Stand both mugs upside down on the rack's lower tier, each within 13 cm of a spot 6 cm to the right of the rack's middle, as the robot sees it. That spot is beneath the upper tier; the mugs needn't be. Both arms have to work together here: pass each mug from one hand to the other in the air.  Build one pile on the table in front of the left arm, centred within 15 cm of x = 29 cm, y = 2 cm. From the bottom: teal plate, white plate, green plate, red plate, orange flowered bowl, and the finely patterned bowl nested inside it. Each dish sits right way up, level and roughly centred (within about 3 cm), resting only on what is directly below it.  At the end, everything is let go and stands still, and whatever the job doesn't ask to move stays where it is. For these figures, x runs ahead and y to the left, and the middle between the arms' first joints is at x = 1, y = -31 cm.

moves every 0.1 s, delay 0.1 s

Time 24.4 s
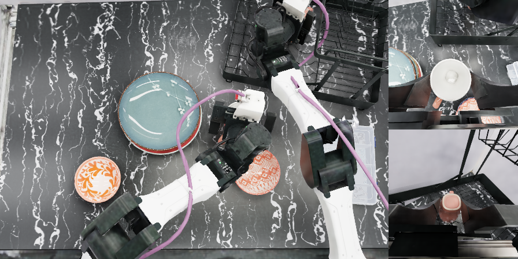C575 R574728391564515576577490437056 L531736323520549585597500477090

R503505499 L501504502499503501500
R503505498 L500505502499503501500
R503505498499500499524 L500505502499502501460
R503506498499500499524 L499504502499501501460
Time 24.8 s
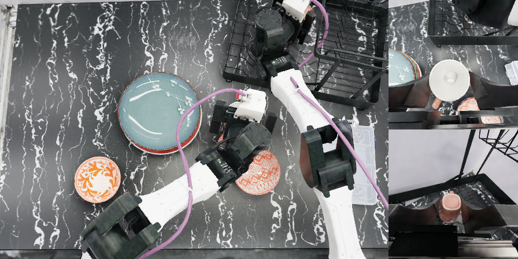C575 R574729391564514576577491437056 L532736324522549584597500475080

R503505498499500499523 L500504501499501500460
R503505498 L500504500499500501460
R503504498497500499500 L499504499499500501460
R503502499 L499504499
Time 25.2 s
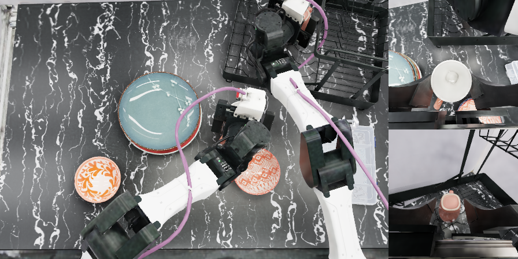C575 R574729391564513576577491437079 L532736324522549584597500474080

R502501499 L498504499
R502501499 L498504499
R502501499 L498504499
R502501499 L498503499
L498503499
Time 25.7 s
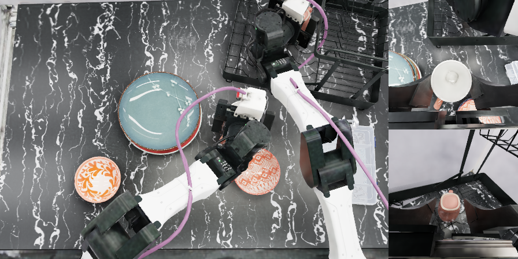C575 R575730391564514576577489437079 L532736324522549584597500474080

L498488498
R499498500 L498473498499500500490
R499497500 L497468498
R499496500 L495461499499499493490
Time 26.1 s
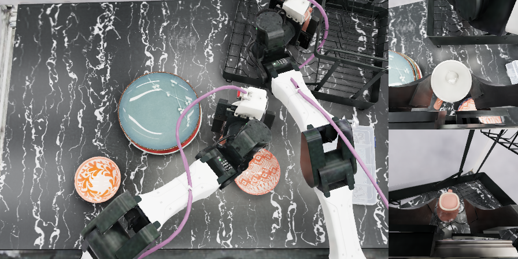C575 R575731391564515575577488437079 L532736324521552583597502474080

R499496500 L493454501499498485490
R499496500 L490450502499497477490
R499496500 L489447502499496471490
R499496500 L490445501500496466490
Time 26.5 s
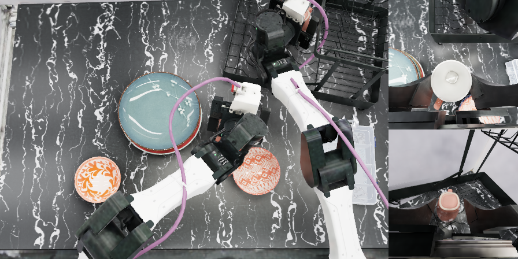C575 R575731390564515575577488437079 L527735324524557579597493476080

R499495501 L494443502501496463490
R492491493 L499441503502496461490
R485488485 L502439504503496460490
R477483476 L503436505504496459490
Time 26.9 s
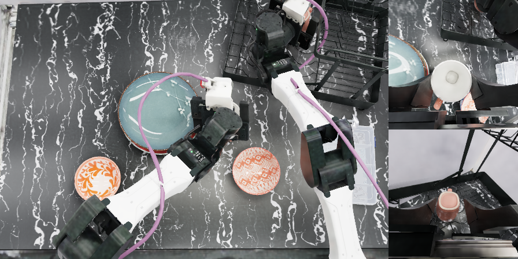C575 R575732389564516575577486438079 L521733323531558575594470484080

R472475472504500502500 L503435505504496458490
R467466469507499506500 L503434505505497460490
R467462468510499510500 L504434505506497461490
R474464472510499511500 L506435505507498465490
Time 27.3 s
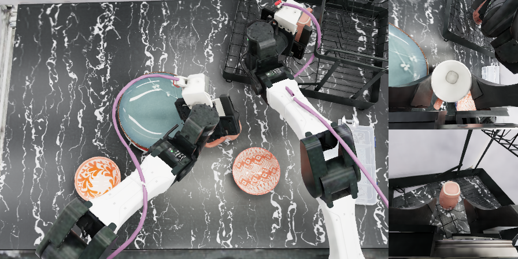C575 R566728380560518578580488441079 L517731324539554574585447493080

R478464472511499513500 L507435504508498467490
R478469471509499515500 L506435504508499468490
R476473469508498516500 L504435503508498468490
R481480478506498512500 L505437503509499472490
